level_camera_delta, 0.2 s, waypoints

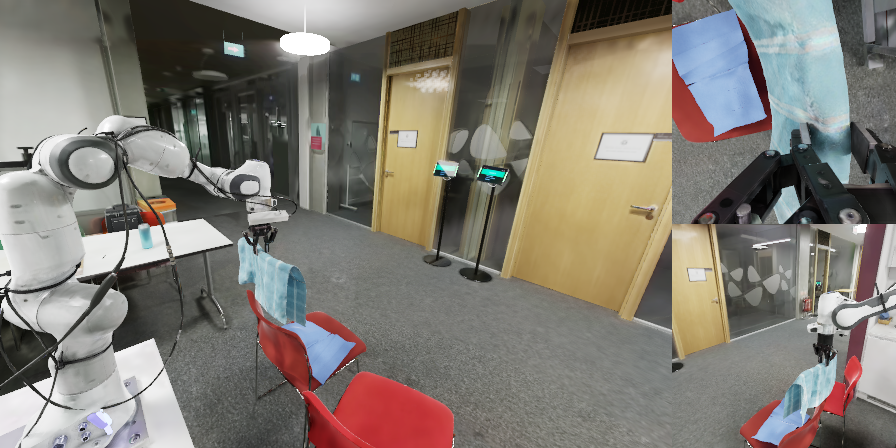R -278 429 968, -2 100 0, -85 -2 -52, 35. Camera 1495, 1 30 95, 100 -3 0

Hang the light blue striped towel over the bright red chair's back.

R522496458499498499465
